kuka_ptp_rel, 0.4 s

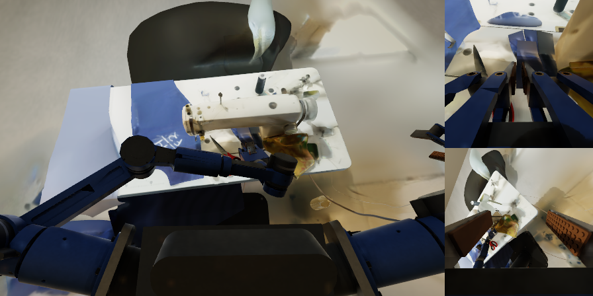R joints 95 -62 -152 -70 -146 -99, 237 -519 348, 53 9 -85, -55 -73 -41, 75. L joints -4 126 -44 129 -89 66, 360 -80 59, 68 14 -72, 21 -98 0, 8. Camera 19 18 888, 37 -1 -93, -2 -100 0

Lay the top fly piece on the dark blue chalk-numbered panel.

L: PTP_REL {A1 -3.02, A2 -3.00, A3 -3.65, A4 -4.76, A5 -0.05, A6 0.12}
L: GRIP(0.0)
